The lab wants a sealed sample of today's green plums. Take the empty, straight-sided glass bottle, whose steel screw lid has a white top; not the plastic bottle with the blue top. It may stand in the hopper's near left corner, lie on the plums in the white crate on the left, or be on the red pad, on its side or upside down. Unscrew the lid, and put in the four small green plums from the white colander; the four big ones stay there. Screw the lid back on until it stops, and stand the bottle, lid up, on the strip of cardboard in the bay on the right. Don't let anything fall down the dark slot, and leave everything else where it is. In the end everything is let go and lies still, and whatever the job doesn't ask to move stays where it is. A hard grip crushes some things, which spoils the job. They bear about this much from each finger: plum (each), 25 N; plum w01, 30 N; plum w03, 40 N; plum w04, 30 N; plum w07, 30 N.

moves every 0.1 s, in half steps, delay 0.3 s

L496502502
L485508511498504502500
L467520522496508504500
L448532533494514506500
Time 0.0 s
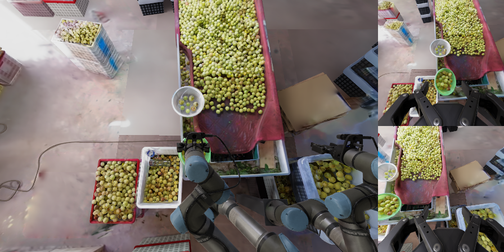C573 R668716294502588547600498498088 L510714296499588548600501500087

L430542540494516508500
L414558547493520510500
L401574551491524513500
L391588554489530513500
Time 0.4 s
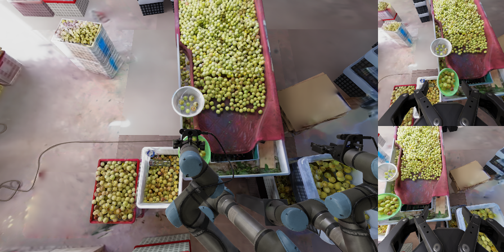C573 R668716294502588547600498498088 L504718300499589546600504494087

L381604555489532513500
L377620551487534513500
L372636545487536511500
L372652535487540511500
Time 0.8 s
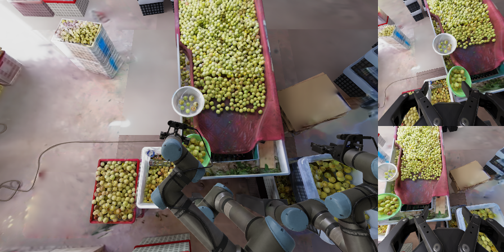C573 R668716294502588547600498498088 L485732309500591541597511477087

L371668527487542511500
L379682515487544511500
L384692504486546509500
L395700492486548507500
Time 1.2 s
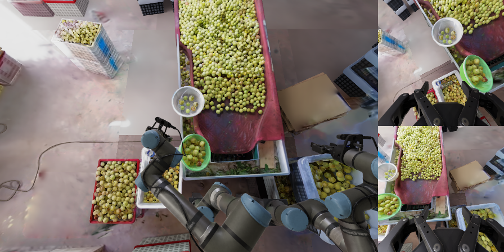C573 R668716294502588547600498498088 L462757317502594533587515454087

L407706481486548505500
L422710468488546505500
L436710457490546503500
L453706448490546501500
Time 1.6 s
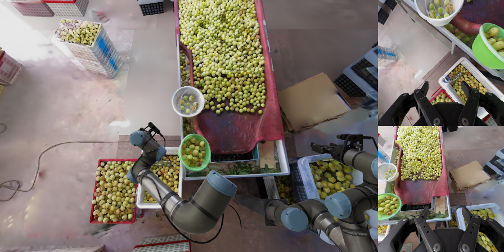C573 R668716294502588547600498498088 L441792318505597524569514429087

L467700442490546501500
L481694437492544498500
L492680434494540498500
L505666436494538496500
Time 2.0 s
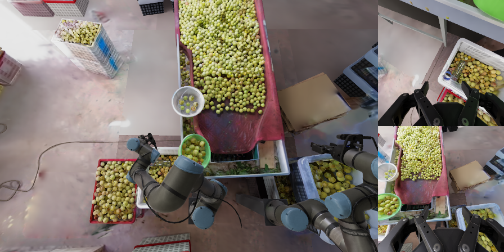C573 R668716294502588547600498498088 L430830310509598515545510411087

L515650437496536496500
L521634441496532496500
L523616445498528496500
L523596453498524498500
